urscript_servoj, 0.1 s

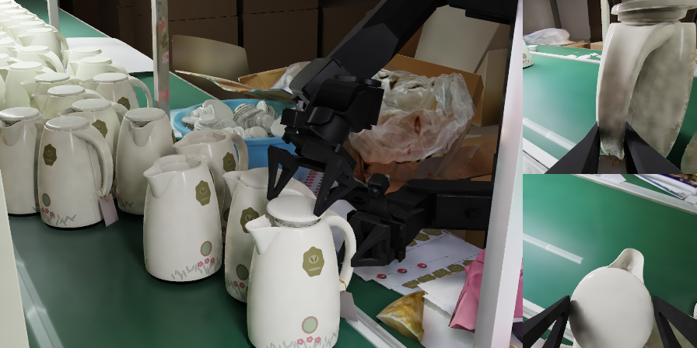R joints -54 -9 69 -75 -34 -47 66, 526 160 234, 61 26 -75, 39 -92 0, 82. L joints 1 -1 -33 89 2 59 -4, 431 164 121, 90 43 -8, 43 -90 0, 21. Camera 1036 1059 664, -42 -83 -35, -89 45 0
servoj([-0.9427, -0.1495, 1.1970, -1.3005, -0.6001, -0.8187, 1.1538]) # right
rq_move(46) # right
servoj([0.0238, -0.0232, -0.5763, 1.5564, 0.0421, 1.0212, -0.0717]) # left
rq_move(201) # left

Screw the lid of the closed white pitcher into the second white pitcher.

servoj([-0.9253, -0.1519, 1.2037, -1.2922, -0.6041, -0.8195, 1.1572]) # right
rq_move(147) # right
rq_move(255) # left
